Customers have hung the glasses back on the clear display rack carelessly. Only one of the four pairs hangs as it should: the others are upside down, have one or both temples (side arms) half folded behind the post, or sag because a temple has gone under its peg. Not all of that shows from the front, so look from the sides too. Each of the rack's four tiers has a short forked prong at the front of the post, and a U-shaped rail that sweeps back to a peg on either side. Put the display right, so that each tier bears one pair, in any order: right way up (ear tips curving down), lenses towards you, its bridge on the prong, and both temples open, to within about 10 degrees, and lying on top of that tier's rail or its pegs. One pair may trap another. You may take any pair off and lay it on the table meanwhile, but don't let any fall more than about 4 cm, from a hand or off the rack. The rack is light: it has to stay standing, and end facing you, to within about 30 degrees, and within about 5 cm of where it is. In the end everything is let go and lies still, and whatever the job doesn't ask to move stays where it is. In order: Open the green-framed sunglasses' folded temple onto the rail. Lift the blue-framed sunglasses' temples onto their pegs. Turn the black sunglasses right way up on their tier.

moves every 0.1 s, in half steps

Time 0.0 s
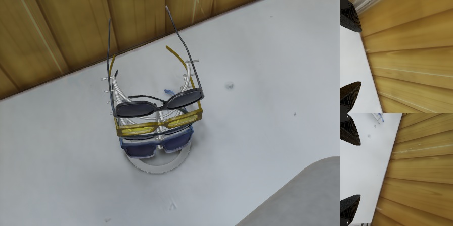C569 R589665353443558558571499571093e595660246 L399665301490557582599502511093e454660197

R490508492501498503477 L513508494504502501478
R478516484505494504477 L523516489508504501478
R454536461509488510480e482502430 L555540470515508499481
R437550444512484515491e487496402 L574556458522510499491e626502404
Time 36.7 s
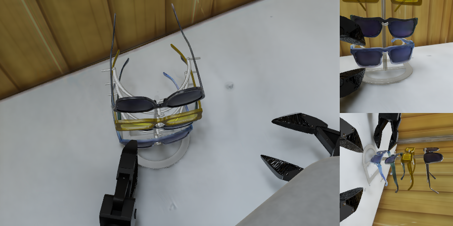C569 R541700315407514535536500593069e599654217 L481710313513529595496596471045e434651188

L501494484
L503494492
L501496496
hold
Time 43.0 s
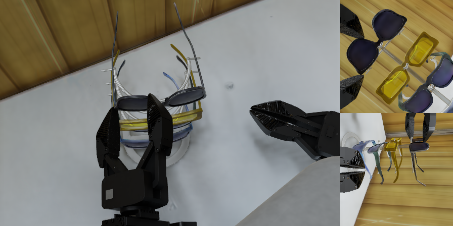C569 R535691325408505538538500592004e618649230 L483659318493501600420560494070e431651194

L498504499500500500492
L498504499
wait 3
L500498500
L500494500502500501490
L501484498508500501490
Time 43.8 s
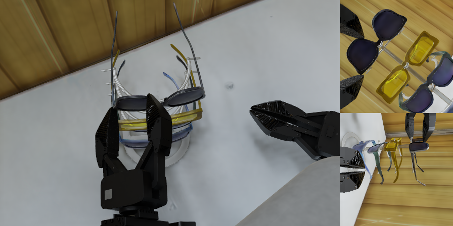C569 R535691325408505538539500592004e618649230 L483659318494500600420559495070e431651194

L501474496512500502490
L501470496518502491490
L502464494526506479490
L499468496528512461490
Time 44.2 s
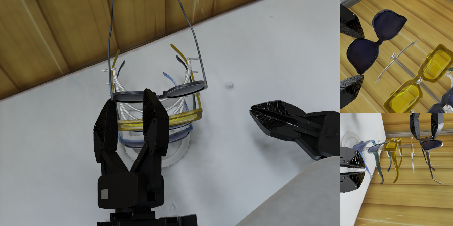C569 R535691325408505538538500592004e618649230 L482651318496484599426567508070e433652193

L499472497527516446490
L497476497520522431490
L499488496509518450490
L498478493509518450490
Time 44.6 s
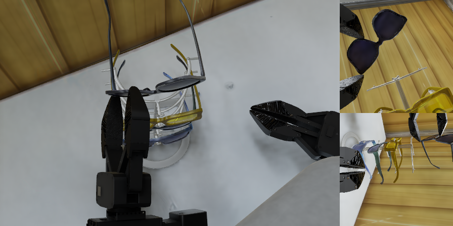C569 R535691325408505538538500592004e618649230 L481647318500473596461589524070e435653193

L496482499508514458490
L499478497508520446490
L499490497506518453490
L496478492509522437490
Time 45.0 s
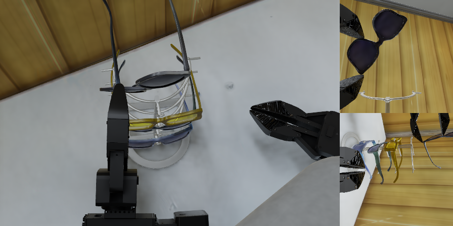C569 R535691325408505538538500592004e618649230 L480645318502468595499595532070e433651191

L506484496507530412490
L508476494510532398490
L520482498508530397490
L529494502506530396490
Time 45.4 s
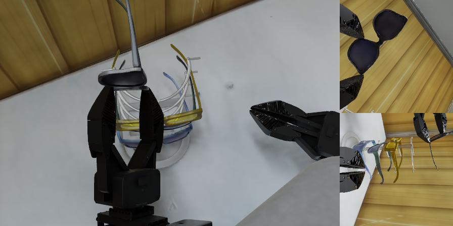C569 R535691325408505538538500592004e618649230 L484642317499463593568568528070e435652188

L535504502506530396490
L535512502504530398490
L534520501502530397490
L532522500503528399490
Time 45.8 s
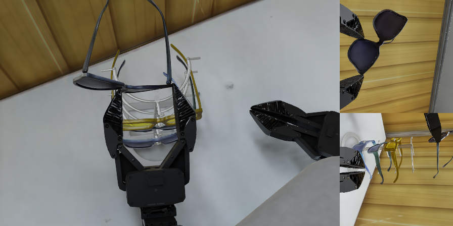C569 R535691325408505538538500592004e618649230 L490643318491464593600500510070e445657190

L534526495501522416490e577526497
L535526491498514432490e575520492
L543534485497502442490
L557536482497496446490
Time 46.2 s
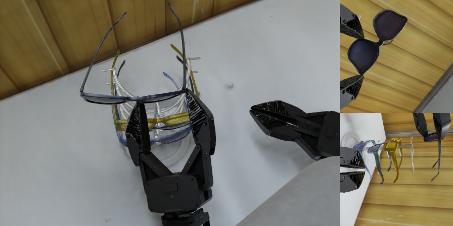C569 R535691325408505538538500592004e618649230 L496648316481469593589454503070e460661191

L556548485493496459490
L543552492490494473490
L525550496491494484490
L520544498491498490490e516502514
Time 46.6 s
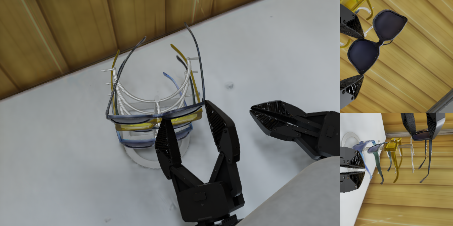C569 R535691325408505538538500592004e618649230 L503658315473479594579440509070e473663192

L510530497493500496490e497502516
L508510501
L504502501
hold
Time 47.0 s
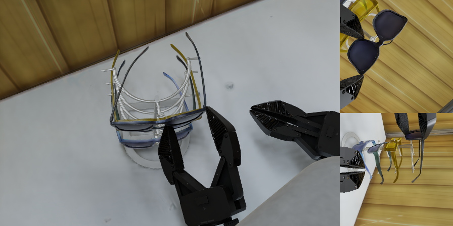C569 R535691325408505538538500592004e618649230 L504662314473482595579440511070e472663193

L504494501
L503492503
L503492503
L502494501
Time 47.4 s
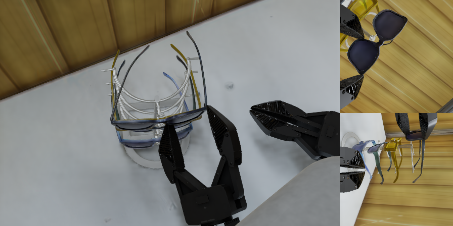C569 R535691325408505538538500592004e618649230 L504662314473481595579439510070e472663193

hold
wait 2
L493496496
L487494489503500499490
L470494471506504500490
